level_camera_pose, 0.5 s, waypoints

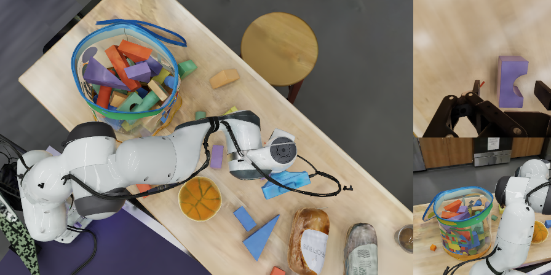R 176 1395 142, 0 100 -2, -94 0 -35, 81. Camera 1436, -1 99 17, 100 1 0
R544849285500600498406500465081

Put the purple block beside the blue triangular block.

R543853285500600499407500464081
